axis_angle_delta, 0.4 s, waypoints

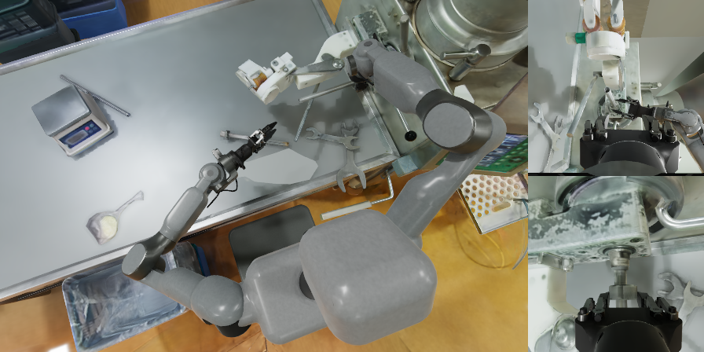R 590 -466 271, 29 -31 -91, -95 0 -30, 46. L 498 -91 306, 38 -92 2, -1 2 100, 62. Camera 115 85 1212, 24 -8 -97, -33 -94 0

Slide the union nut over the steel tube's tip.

right position: 0.2 -1.8 0.3; rotation: -0.62 0.70 -0.34 0.6; gripper: 2.7
left position: -1.4 0.9 -0.5; rotation: 0.58 0.57 -0.58 1.2; gripper: 6.3
